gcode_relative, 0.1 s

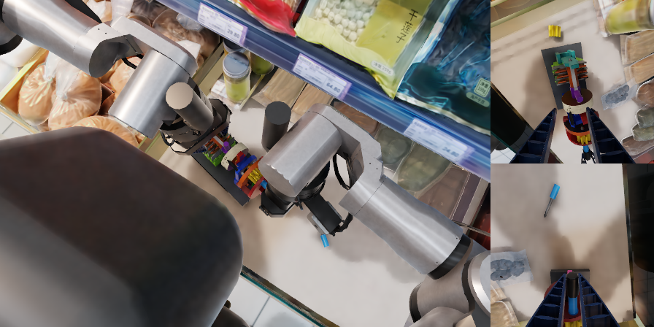R 307 -73 137, -2 0 -100, -98 22 2, 15. L 325 99 179, 21 -6 -98, 91 -35 22, 40. Camera 112 -112 886, 28 18 -94, 54 -84 0

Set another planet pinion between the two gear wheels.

T1 G91 G1 X6.1 Y-1.4 Z-2.1 A0.0 B0.0 C0.0 S0.0
T2 G91 G1 X8.3 Y19.1 Z-13.2 A0.7 B2.6 C-1.3 S39.6
